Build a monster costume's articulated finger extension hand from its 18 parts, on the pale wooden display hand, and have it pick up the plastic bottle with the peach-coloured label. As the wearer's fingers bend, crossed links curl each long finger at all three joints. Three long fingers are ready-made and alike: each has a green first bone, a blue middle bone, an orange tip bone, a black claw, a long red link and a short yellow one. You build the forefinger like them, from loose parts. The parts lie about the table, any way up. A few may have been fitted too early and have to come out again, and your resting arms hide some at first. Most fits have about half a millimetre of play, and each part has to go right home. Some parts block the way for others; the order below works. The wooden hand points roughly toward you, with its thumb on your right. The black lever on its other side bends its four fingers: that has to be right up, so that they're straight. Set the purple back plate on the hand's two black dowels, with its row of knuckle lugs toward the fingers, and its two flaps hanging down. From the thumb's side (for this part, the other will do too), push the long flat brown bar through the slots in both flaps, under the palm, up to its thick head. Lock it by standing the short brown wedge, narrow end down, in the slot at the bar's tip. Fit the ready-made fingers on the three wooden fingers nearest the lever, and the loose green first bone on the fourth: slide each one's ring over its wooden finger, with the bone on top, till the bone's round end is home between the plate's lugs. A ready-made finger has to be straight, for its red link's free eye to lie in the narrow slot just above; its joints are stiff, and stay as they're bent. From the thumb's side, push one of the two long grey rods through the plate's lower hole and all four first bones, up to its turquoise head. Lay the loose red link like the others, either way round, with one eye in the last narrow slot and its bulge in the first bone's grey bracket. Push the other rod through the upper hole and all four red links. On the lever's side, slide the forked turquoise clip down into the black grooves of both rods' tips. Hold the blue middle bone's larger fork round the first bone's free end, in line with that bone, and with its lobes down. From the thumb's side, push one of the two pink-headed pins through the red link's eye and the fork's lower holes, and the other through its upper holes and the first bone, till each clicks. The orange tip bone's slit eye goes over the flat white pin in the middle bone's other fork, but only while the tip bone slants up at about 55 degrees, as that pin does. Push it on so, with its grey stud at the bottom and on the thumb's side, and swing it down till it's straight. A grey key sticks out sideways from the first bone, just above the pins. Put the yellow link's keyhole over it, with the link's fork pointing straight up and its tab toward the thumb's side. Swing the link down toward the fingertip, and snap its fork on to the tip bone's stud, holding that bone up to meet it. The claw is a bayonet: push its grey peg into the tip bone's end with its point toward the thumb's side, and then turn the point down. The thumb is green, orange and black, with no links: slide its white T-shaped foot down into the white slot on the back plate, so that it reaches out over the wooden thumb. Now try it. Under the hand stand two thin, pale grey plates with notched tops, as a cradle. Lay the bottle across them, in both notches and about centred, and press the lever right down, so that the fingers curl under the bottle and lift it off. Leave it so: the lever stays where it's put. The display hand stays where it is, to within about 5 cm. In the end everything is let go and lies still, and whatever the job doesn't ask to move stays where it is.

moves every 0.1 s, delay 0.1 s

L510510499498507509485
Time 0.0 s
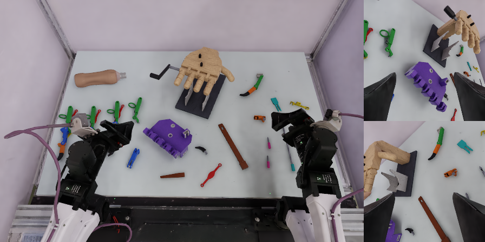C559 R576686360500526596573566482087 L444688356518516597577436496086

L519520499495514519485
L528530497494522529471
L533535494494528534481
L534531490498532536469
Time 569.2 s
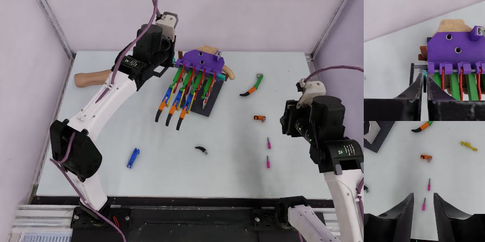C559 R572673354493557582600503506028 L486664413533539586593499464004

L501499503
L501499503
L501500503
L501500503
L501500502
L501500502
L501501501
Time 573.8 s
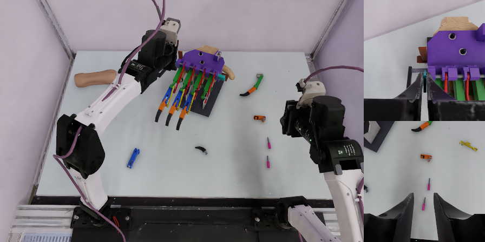C559 R572674354493557582600503506028 L488672417533539586593499464004

L502508503
L503507503
L503506502
L502504501
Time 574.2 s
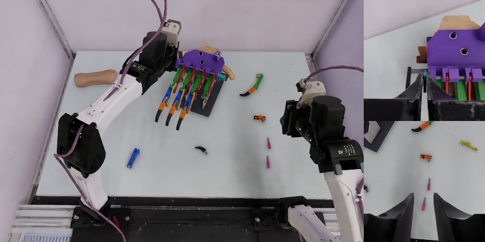C559 R572674354493557582600503506028 L488674418533539586593499464004

L502503501
L502503501
L502503501
L502503501
L502502501
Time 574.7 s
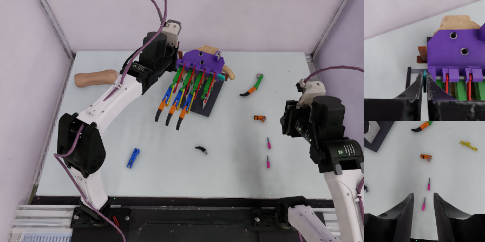C559 R572674354493557582600503506028 L488674418533539586593499464004

L500500500
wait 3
L501500499
L501500498
L501499498500500500514
L500500499500500500506
hold
hold
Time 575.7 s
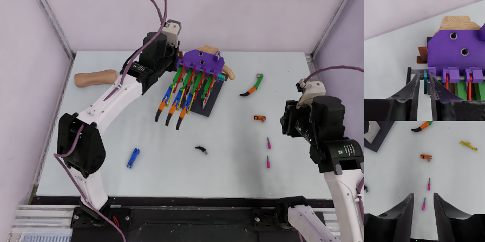C559 R572674354493557582600503506028 L488674418533539586593499464011

hold
hold
hold
L499499499500500500510
L499499499500500500510
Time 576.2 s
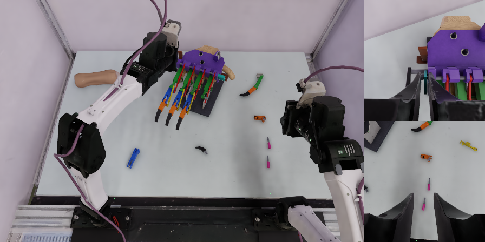C559 R572674354493557582600503506028 L488674418533539586593499464010

L499499499500500500507
hold
L500498499
L500498499
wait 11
L496490491
L493481483
L489472476
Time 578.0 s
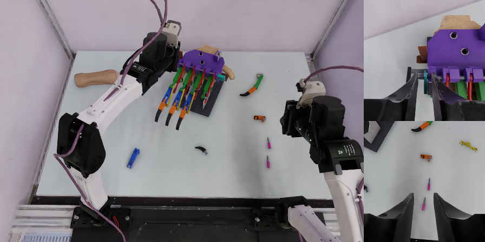C559 R572674354493557582600503506028 L488675417533539586593499464018

L487463472
L481478473497500502500
L475496475494499505500
L470516477490499507505
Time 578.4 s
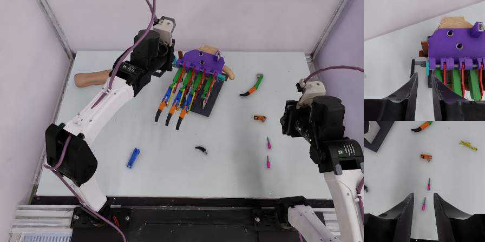C559 R572674354493557582600503506028 L484665410533538586593499464018

L467531478488499509505
L462539479487499510500
L463538478488500510505
L465535477488500509500
